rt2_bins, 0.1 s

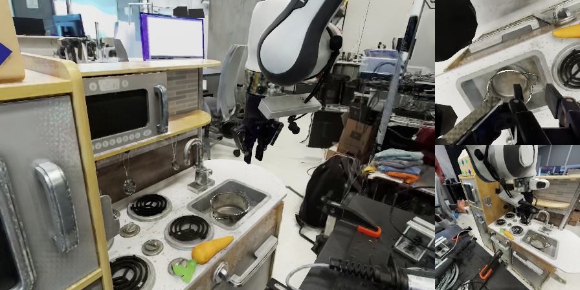R 563 -120 287, 8 -8 -99, 34 94 -5, 28. Camera 248 400 552, 59 -71 -37, -76 -65 4

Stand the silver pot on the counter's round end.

0 132 122 122 129 127 126 169
